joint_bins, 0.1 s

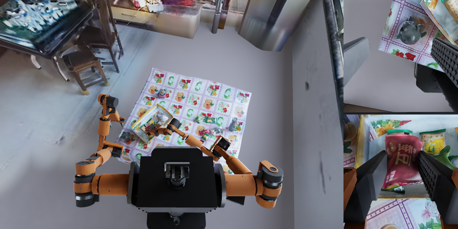R joints 143 -108 -145 -56 28 62 13, 481 195 90, 42 46 -78, 71 -70 -3, 35. L joints -120 -87 103 -109 -13 138 -21, 453 408 209, -2 1 -100, 1 -100 -1, 72. Camera -143 2 1418, 49 2 -87, 1 -100 -2

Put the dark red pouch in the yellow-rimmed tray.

129 125 128 131 128 127 127 112 128 128 128 128 128 128 128 253
